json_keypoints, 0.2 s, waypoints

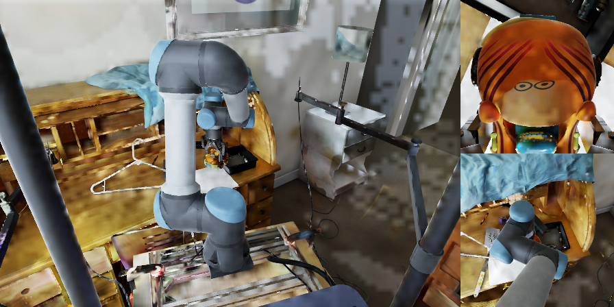R 507 -80 111, 0 0 -100, -78 -63 0, 63. Camera -622 163 816, 83 -23 -51, -27 -96 0
{"arm": {"points": [507.2, -80.5, 231.3, 539.1, -54.3, 111.3, 474.3, -106.2, 111.4]}}

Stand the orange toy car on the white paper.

{"arm": {"points": [467.8, -29.3, 195.6, 487.0, -20.1, 75.5, 447.8, -37.7, 75.6]}}
